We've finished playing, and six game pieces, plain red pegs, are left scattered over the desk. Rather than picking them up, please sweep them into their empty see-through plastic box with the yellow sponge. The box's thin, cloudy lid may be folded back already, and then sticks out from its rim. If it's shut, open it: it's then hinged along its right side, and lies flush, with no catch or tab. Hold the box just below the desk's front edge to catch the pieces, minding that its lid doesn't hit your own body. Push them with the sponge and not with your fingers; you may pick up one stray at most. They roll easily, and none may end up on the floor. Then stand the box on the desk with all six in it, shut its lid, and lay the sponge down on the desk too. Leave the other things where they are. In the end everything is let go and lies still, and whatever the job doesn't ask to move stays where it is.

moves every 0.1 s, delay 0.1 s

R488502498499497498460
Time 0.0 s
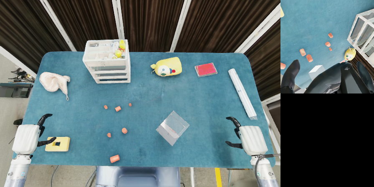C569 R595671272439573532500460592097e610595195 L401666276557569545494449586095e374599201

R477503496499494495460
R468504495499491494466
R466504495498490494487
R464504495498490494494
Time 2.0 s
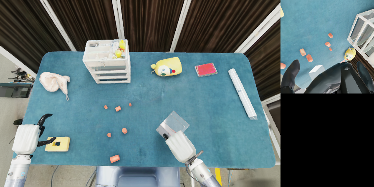C569 R533679263471596503437478574042e605606209 L401666276557569545494449586095e374599201

R479502497500496497500
R484502498500497498500
R487501498500497499500
R490500499
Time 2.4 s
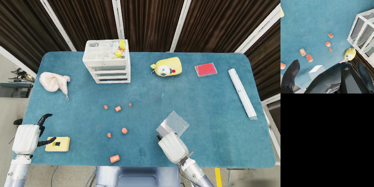C569 R527680262476597502432481571042e604609212 L401666276557569545494449586095e374599201

R490500499500498499500
R491501499501498498500
R492500499
R492500499500499499500
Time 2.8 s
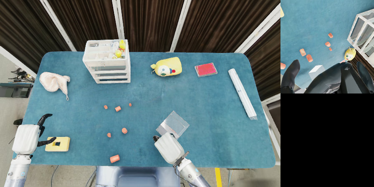C569 R523681261478598503430482569042e602611214 L401666276557569545494449586095e374599201

R494500499
R496500500
hold
hold
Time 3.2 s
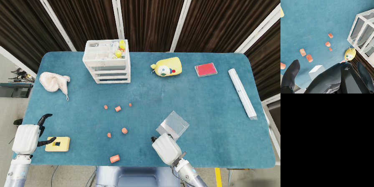C569 R521681261479598502429483568042e601613215 L401666276557569545494449586095e374599201

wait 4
R501510502
R503521503
R505521505499499500500
R507517505498499500500
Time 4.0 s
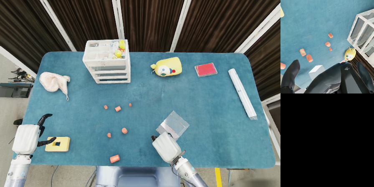C569 R522686262478598502429483569042e600614215 L401666276557569545494449586095e374599201

R511503509497500500500
R513491511495500501500
R513485513494501502500
R514486512493501501500
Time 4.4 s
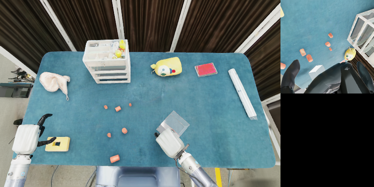C569 R526686266476597496430485570042e601608217 L401666276557569545494449586095e374598201

R514487511492501502500 L500506500496501501460
R514488512491500502500 L499513499492502501460
R515490513491500502500 L499517499490502502469
R517491514491500502500 L498519499489502502489
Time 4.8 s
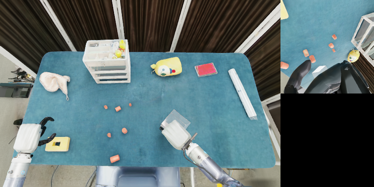C569 R531681270471594484432491573042e603594220 L401670276557572539496455589052e374596203

R516494513493500502500 L499519499489502501495
R515497512495499501500 L498520499489502502500
R508490503497498498500 L499520499489503501500
R503481498499497495500 L499519499488503501500
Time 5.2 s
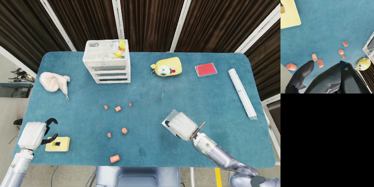C569 R537678275467591475433496574042e602584220 L400677276557578526500469595043e374593207

R505477498499499497500 L497519499488503502500
R514480502 L498519500489503501500
R523494505 L498520499489503500500
R528507505 L498520499489503500500
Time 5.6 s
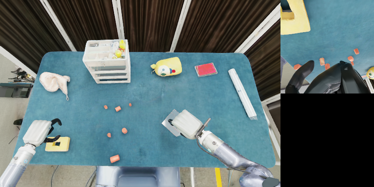C569 R539671275470591473432499573042e601574218 L400684276557582512504483598043e375589211

R526521501499499501500 L493522496489503501500
R518526497499499504500 L490523494489503501500
R510519495 L492515495493502501500
R505516495500500503500 L492511493497502501500
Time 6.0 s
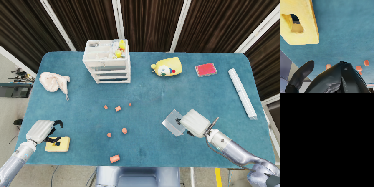C569 R549677276467590472432497573042e603579217 L397693274557582497507499600043e377589216

R503516496500500505500 L490510491
R505519493499500504500 L487511490498501500500
R504515495499500503500 L491508492
R502509497 L495504496
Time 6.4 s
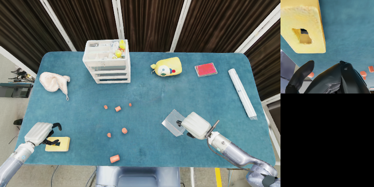C569 R550682275462588473432494573042e604585217 L394697271557582494508502600043e377591216

R502507497 L496503495
R502507497500500501500 L495503496
R503509496499501502500 L494504495
R503509496 L495504495
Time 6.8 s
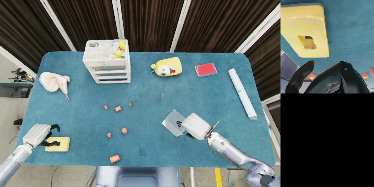C569 R550686275460587472433492573042e604589218 L391698270557582493509502600043e377592215

R503508496500500502500 L495504495
R503508496 L495504495
R502506496 L497502497
R501503498 L499501498
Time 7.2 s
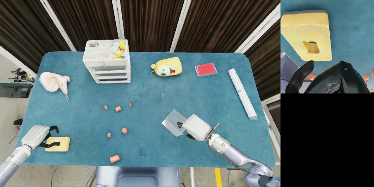C569 R551688274458586473433490574042e604592217 L389699268557582493509502600043e377594214

R501501498
R501501498
R501501498
R501501498
R501501498
hold
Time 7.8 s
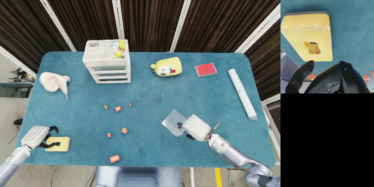C569 R551689274457586473433490574042e604592217 L389700268557582493509502600043e377594214

hold
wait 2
R504505504499499500500 L499507500
R508510507499497500500 L499515500
R506517507 L500518499
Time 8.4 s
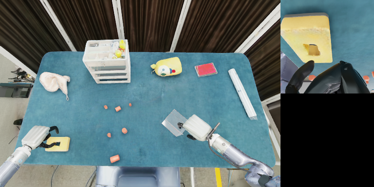C569 R553690274457586471433491574042e604594218 L389701268557582493509502600043e377596214

R499520502 L501518500
R497520500 L500515500
R498517500 L500513500
R500510500500500501461 L500508500499500500461
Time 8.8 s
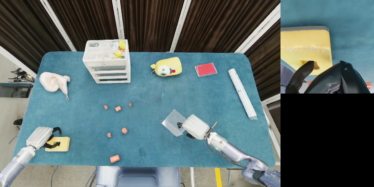C569 R553697276458586471431491572042e602600220 L389708268557582493509502600042e378602214

R499503500500500501461 L500503500499500500461
R500500501501500500490 L499500501500500500489
L499499501500500500492
L500500501500500500492
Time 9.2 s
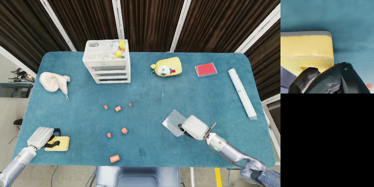C569 R553699275458586471431491572003e602602220 L389709268557582493509503600014e378603214

L500500500500500500492
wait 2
R500493501 L500490500
R500487500 L500481500
R501485501 L499478502
R500487501 L499480502
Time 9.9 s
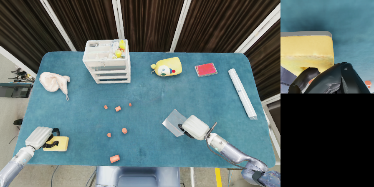C569 R553696275458586471431491572002e602600220 L389705268557582492509503600014e377599214

R500492502 L499488501
R500496502 L499496500
L500499500
hold
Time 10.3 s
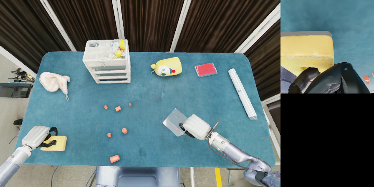C569 R553694275458586471431491572002e603597220 L389701268557582492509503600013e377595215

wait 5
R491500491500496500500 L505500506
R483500483500492500500 L510500512
R477501476500489500500 L516499519
R476501475500488500500 L517499520
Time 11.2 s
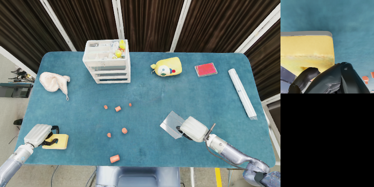C569 R549693271460586468426491567002e602597220 L391701271557582492509503600013e377595216

R475500473499488500500 L518499521
R475500473499488500500 L517500520
R475501473499489500500 L518500520500499500492
R475502473499489500500 L518500520
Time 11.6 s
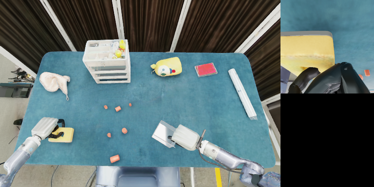C569 R539693261466586462416491554002e601596222 L397701279556583493509503600013e379594221

R475501473498490501500 L519500521500498499492
R475501473498490501500 L518501520
R475501473498491501500 L519501520
R474501472498491501500 L518500520
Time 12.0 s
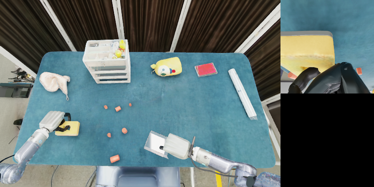C569 R529693251471585456410491542002e600597224 L404701287556583494507503600013e382595225

R475502472498491500500 L518500521500499499492
R475502472498492500500 L518500521
R474501473498492501500 L518500520500498499492
R474500474497492501500 L517500520
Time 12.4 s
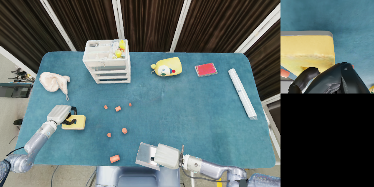C569 R518694240476583450405491531002e598599226 L411701295556582494506503600013e385596230

R474500474498492501500 L518501520
R474501474498493500500 L518501521
R474501474497493500500 L518500521500499500492
R474500474497492501500 L517500520
